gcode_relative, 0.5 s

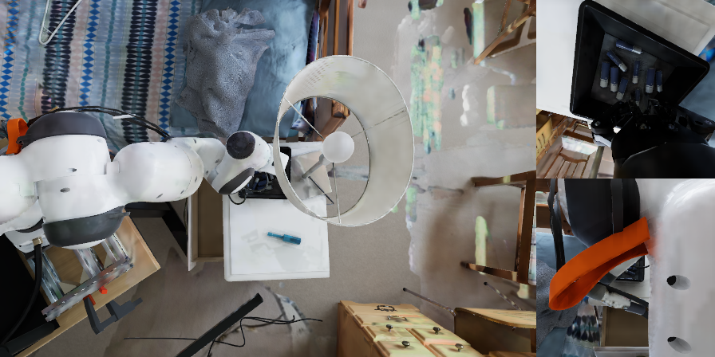R 607 -210 105, 20 -11 -97, 22 97 -7, 24. Camera 501 -345 1230, 6 9 -99, 84 -54 0

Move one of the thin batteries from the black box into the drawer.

G91 G1 X-0.5 Y0.8 Z4.0 A0.2 B0.1 C0.1 S0.0
